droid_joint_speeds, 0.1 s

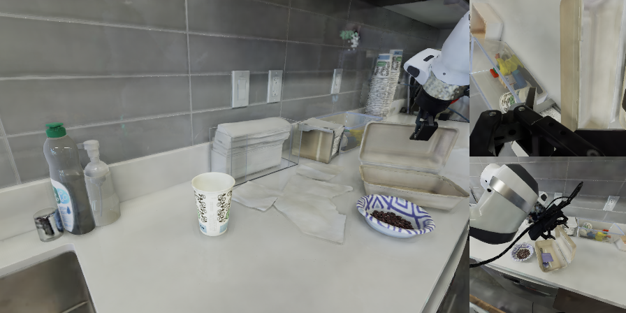R joints -31 -13 -6 -147 -89 163 14, 435 -325 190, 36 -63 -69, -34 59 -73, 89. Camera 230 488 345, 72 -59 -36, -63 -78 2

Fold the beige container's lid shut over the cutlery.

[0.30, 0.05, -0.22, 0.05, 1.89, -0.22, -1.78, 0.00]
